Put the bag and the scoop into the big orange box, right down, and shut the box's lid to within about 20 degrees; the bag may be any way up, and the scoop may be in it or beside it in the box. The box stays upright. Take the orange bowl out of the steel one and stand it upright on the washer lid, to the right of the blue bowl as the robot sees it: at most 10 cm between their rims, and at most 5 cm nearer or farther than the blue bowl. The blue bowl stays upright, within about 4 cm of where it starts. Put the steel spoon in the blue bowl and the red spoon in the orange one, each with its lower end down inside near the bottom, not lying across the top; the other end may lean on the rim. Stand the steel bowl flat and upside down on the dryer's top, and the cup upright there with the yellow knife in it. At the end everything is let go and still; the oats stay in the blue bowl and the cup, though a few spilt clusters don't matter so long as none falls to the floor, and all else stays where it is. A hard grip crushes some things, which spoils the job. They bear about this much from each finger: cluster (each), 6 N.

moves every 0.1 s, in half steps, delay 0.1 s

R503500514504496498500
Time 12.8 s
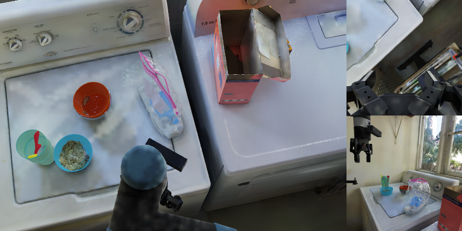C569 R487743292501600501586500450085

R504500529506492499500
R508500563514482497500
R510498587519474497500
R516498620527464495500
R517498635529460494500
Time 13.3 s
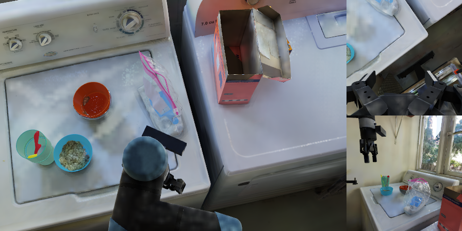C569 R488743305502599511592503461085

R518500646533456494500
R520500645533456494500
R520498645533456494500
R520498645530458494500
R515500627527464495500
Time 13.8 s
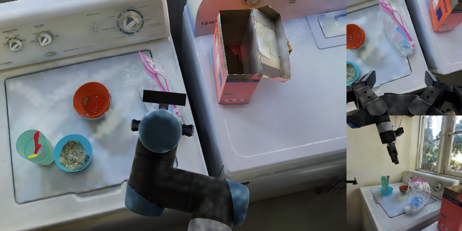C569 R493742337498593537600504495085

R516500611524468494500
R511500575516478496500
R508502552510484497500
R502504521504494500500
R503504510
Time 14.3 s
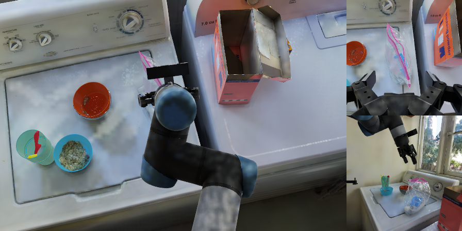C569 R495741357493587549599500515085

hold
hold
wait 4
R498512505498494501500
R496522511498488501500
R494546528500476500500
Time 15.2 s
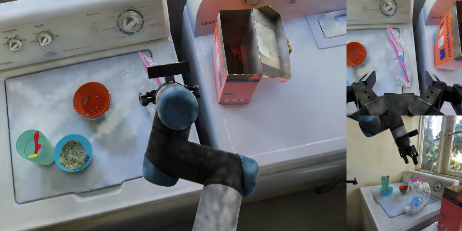C569 R495743358491587549599500517085

R490560539500468500500
R487580549500462500500
R486584552500462500500
R483586551500474500500
R482584548500486500500
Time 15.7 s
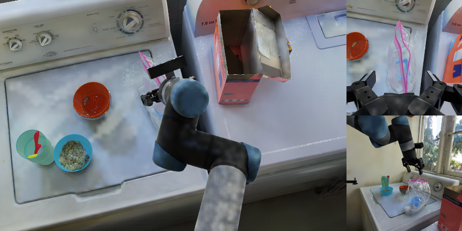C569 R492760369478587545590500543085

R482572540
R484560535
R488542524
R488534520
R493516513502500499460
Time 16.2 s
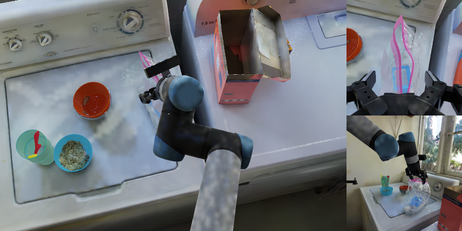C569 R489773375477587544589501545085

R495508507502500499460
R498498501500500500460
R497500499500500500460
R497500499500500500460
R498500501500500500460
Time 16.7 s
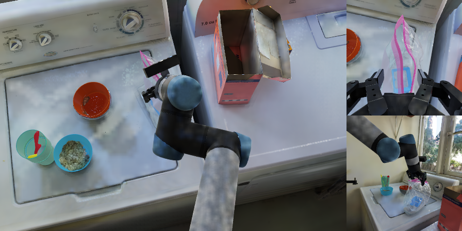C569 R489774376478586545589500545057

R500500500500500500460
hold
hold
hold
hold
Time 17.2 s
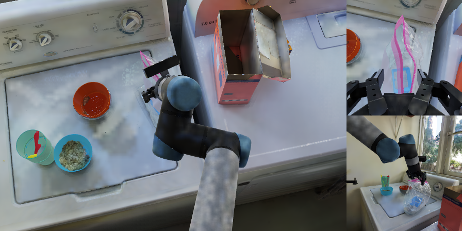C569 R489774376477586545589500545057

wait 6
R500484500
R500468500
R502436504500504500490
R503414510500508500490
R509388522502518499490
R515376533502526499490
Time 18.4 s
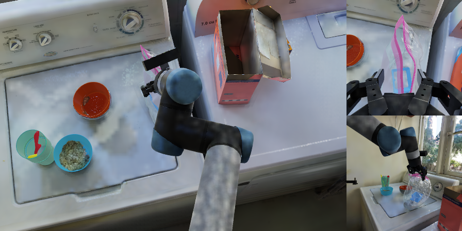C569 R489764377479587544591501541057

R519364542502534499490
R520358544502536499490
R520356544502538499490
R519356542502538499490
R517372538503534501490
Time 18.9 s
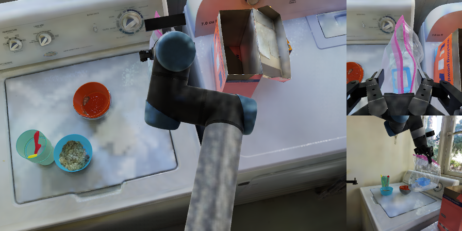C569 R494735386492587548599500516057

R515388535503528501490
R510424524502520499490
R506446517502514499490
R502476508502506499490
R501488506
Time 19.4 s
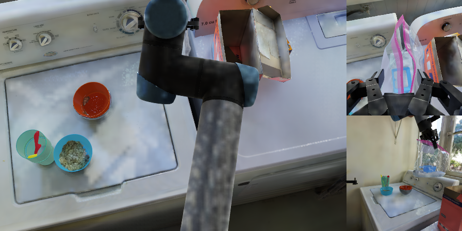C569 R497716391501587549600500498057

R500498504
R500498504
R500496504
R499496503
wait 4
R515500508
R532500515
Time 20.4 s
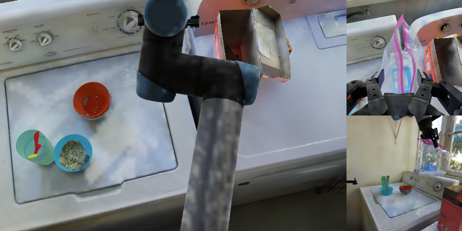C569 R497715392501587550600500497057

R570500532498500501490
R596500543
R624500554497500504490
R630500557
R635500559
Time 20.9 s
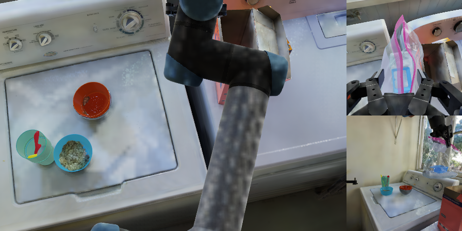C569 R515715400500587549600501498057

R633500558499500503490
R619502545
R602502533
R578506516
R567506509
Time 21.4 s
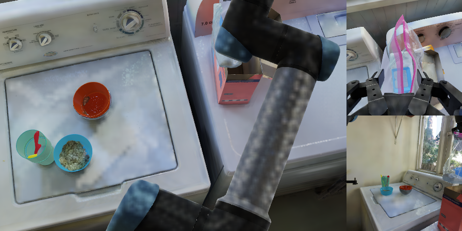C569 R541715411499587549600503498057

R546514501
R531518500
R513534500
R506544499
R504554498
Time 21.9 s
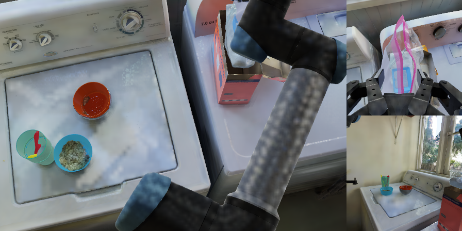C569 R549720412499587549600502498056

R504552498
R501550497
R501548497
R501558497
R501564497
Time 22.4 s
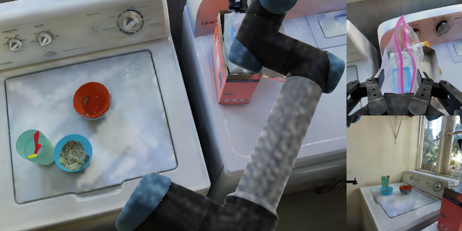C569 R549731412499587549600503498056

R501582497
R501594497
R499602498
R499602498
R499586498
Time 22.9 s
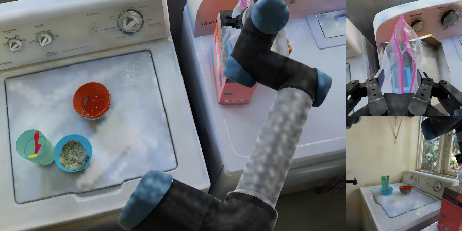C569 R549749412499587549600502498056

R499572498
R499554498
R499548498
R499540498
R498538496
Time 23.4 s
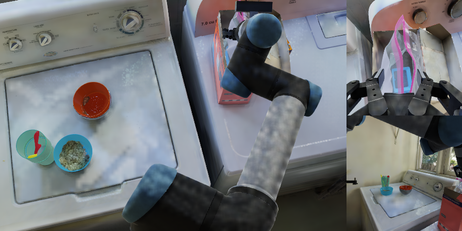C569 R549762412499587549600502498056

R498526496
R499514498
R499506498498500501514
R499506498
R499504498
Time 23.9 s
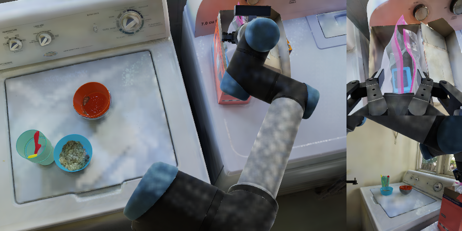C569 R549766412499587549600503498059

R500502500498500501496
R500502500498500501488
R500502500500500500489
hold
hold
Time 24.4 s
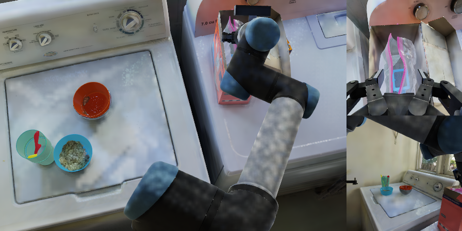C569 R549766412499588548600503498058

hold
hold
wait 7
R500484491500500500495
R501470484500500500495
R502450470502498499485
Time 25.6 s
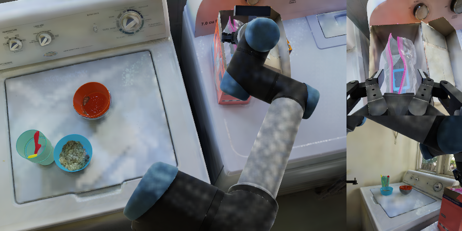C569 R549765411499588548600503498055

R505440462503498496490
R513446442510494484482
R520460429514492475491
R532476405524486459482
R537478392529484452490
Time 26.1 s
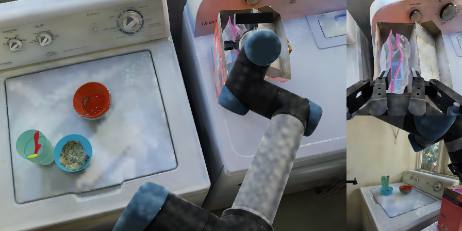C569 R551755400506584554600492502034

R544488383534482443481
R546494387534482443490
R550520405531482446484
R551540420529484452493
R556574447526486458490
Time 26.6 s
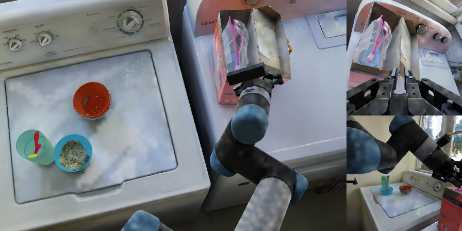C569 R560755376528560575586450508010

R559596461522486460500
R556602478517488467494
R549594482515490472500
R535568489511494481500
R525550492507496487500
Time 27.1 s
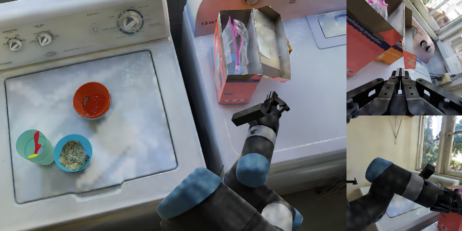C569 R572774369533538586568427505002

R512522496504498494500
R507512496
R504502498
R504504498
R504504498
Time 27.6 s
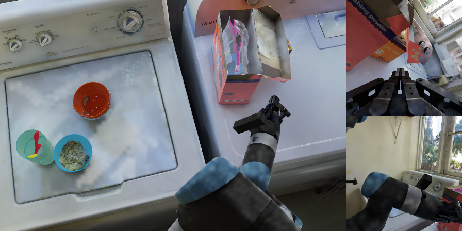C569 R574778368534534588565424504002

R504504498
R502504499
hold
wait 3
R504504516
R506508530
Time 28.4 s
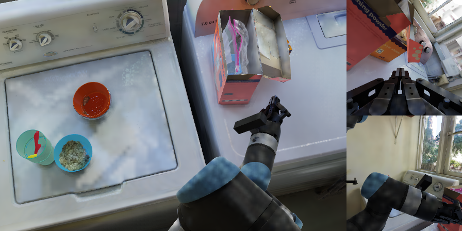C569 R574779368534534588565424504002

R508514552
R508516561
R507512562
R506506555
R511486539
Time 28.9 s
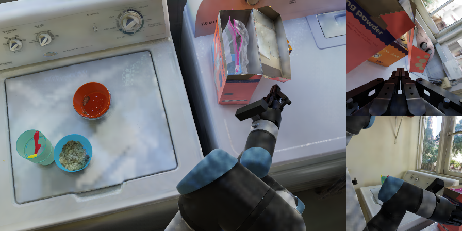C569 R576781379534534588565424504002

R517470529
R523448515
R524436508
R519418502
R512408501
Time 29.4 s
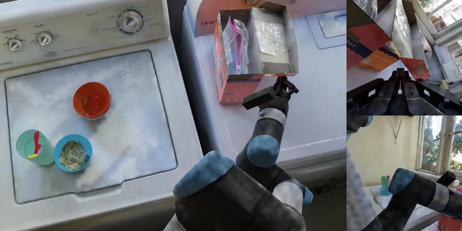C569 R581772384534535588565425505002

R490400498
R476400497
R451410496
R439422495
R420442493
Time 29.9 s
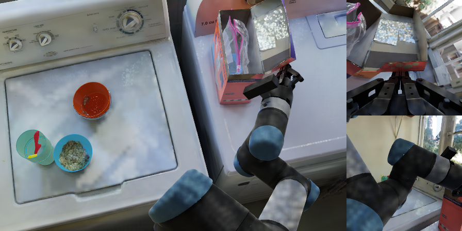C569 R576754384534534588565424505002

R411456493
R404482497
R405502499
R420522505
R430530509
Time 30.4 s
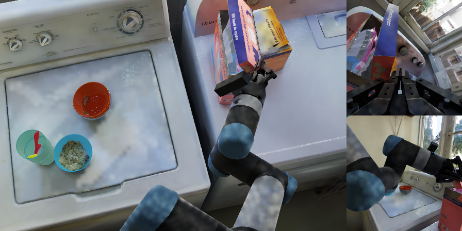C569 R557750383534534588565424505002

R452534511
R464534509
R479532508
R483530506
R488518504
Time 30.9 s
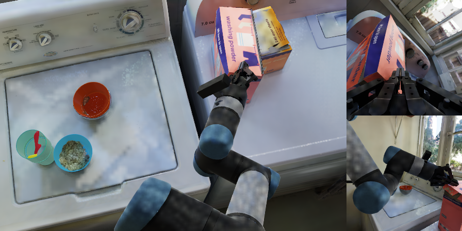C569 R548757385534534588565424504002

R494508501
R496502500
hold
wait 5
R487490497
R475480495
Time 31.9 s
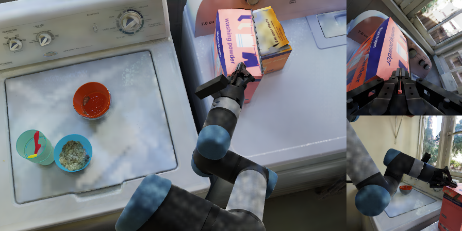C569 R547759385534534588565424504002

R451464491498502501499
R436454488497502504499
R418460481488508513499
R412474477481512521499
R398492471469520532514
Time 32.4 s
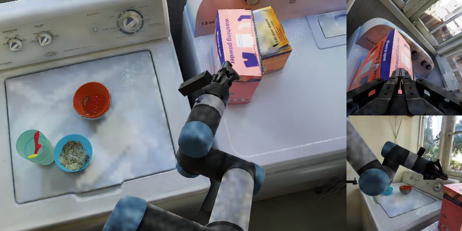C569 R534753383534540585569428506002

R389502467464522539506
R380508462457526544509
R378508463458528546500
R375514467457528544508
R372518469459528543500
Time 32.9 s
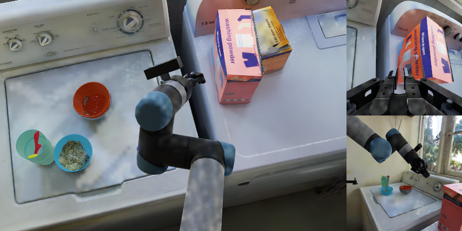C569 R505757374528578556591460509012

R370528474463524541507
R368532479464524540500
R371544485467522537505
R370550487468520534500
R374556490470518533505
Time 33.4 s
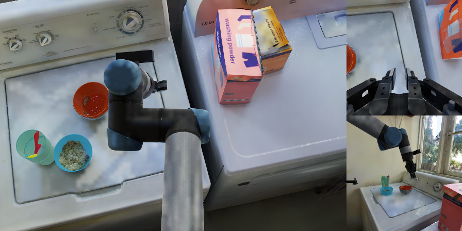C569 R479765369511595529599488499020

R376556494471518531500
R393550496475516526500
R406544496478514523500
R436528497486510516500
R454518499490506512500
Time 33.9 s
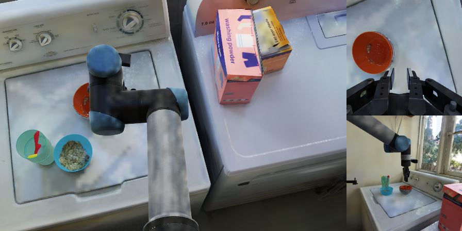C569 R454777367493599509599508487024

R480506501496502505500
R490502503
R499496503
hold
hold
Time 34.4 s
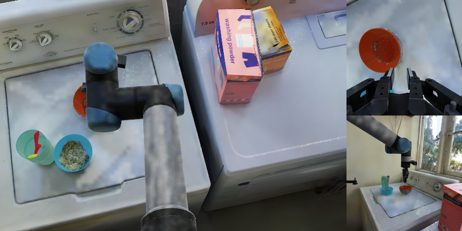C569 R450779367490599505598511485024

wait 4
R498514510
R499526521
R498548532
R499558538
R498560530
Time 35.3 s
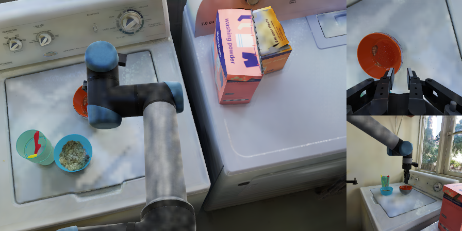C569 R450784371489599506598511485024

R497552520
R497544508
R497542504
R497528499500500500476
R498516496499500498476
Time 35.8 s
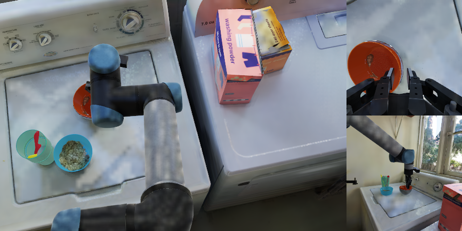C569 R449794375489599506598511485023

R498506496499500498478
R500506496499500498494
R499506498
R499506498
hold
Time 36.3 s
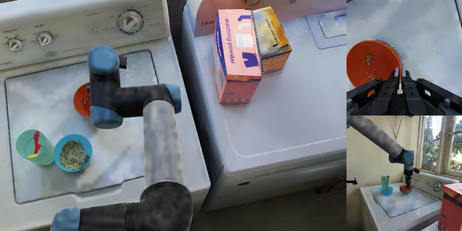C569 R449795375490599506598511485004

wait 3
R501486497
R501468497
R500434500
R501410502
R509410495
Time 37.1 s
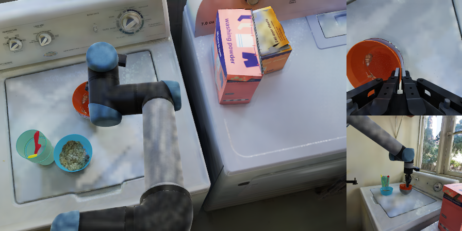C569 R449787374490599505598510485004

R516424487502500504497
R539454467
R556472451501500506497
R579500426499500507497
R589512414500500509497
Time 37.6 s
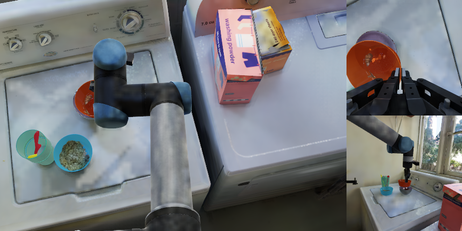C569 R456779367488599504598513485004

R586540405499500507497
R575558408501500506497
R558570419501500506497
R549568428
R533550450502500504497
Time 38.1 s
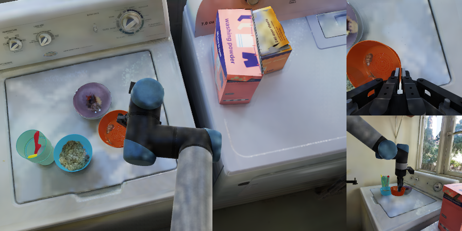C569 R473792347482598503597518485004

R523532466
R512508487
R507500496
R504492503
R501494502
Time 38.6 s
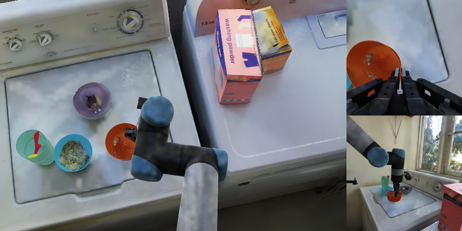C569 R476798341481598503597519485004

R501494502
R501494502
R503494501
R501496502
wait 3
R500510500
R497520499
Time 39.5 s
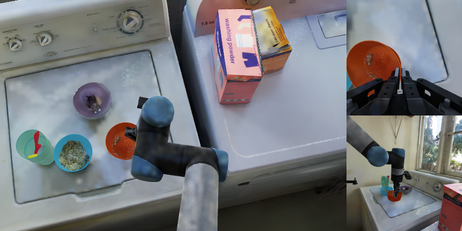C569 R476797341481598504597519485004

R496528497499500503497
R496528497
R497526499
R499522498
R499516498500500500520
